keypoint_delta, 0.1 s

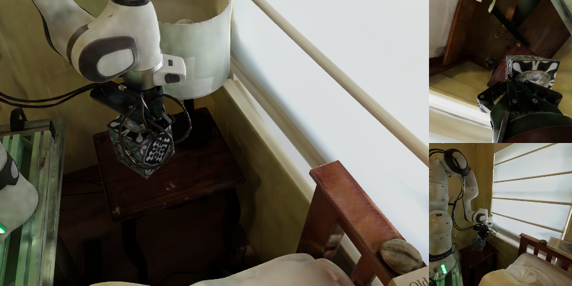R -143 677 673, 2 100 -1, -80 2 60, 4. Camera 682, 0 72 69, 100 0 0

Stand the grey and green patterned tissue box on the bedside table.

R474572548492500505499500499
